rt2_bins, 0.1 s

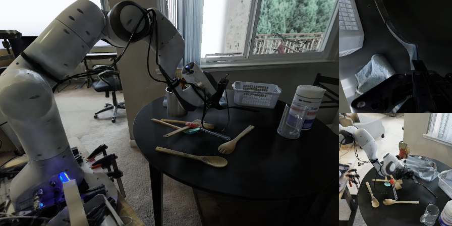R 801 -83 81, 70 -6 -71, -72 -8 -69, 3. Camera -4 -582 491, 59 67 -45, 74 -67 -2

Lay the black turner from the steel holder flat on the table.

0 128 127 125 127 128 128 254
